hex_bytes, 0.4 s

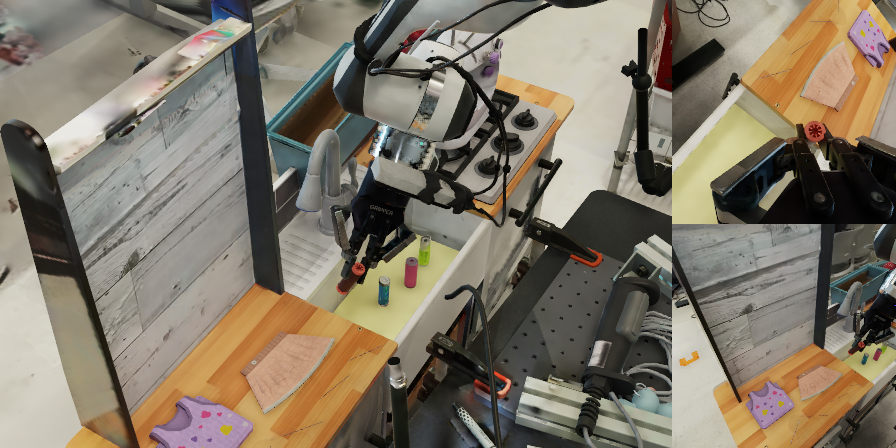R 27 978 958, -35 78 -51, -89 -44 -7, 20. Camera 1050, 0 68 74, 100 0 0

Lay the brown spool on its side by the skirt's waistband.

92BA4D8DD78A6D720DFFF
